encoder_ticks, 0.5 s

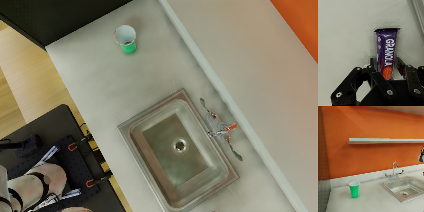R joints -37 51 -10 -82 11 133 -24, 511 -509 127, 0 1 -100, 48 87 0, 51. Camera 510 -63 965, 7 12 -99, 86 -51 0
1627,2629,1932,1114,2174,3558,1774,51

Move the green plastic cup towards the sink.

1632,2619,1928,1106,2170,3555,1775,88
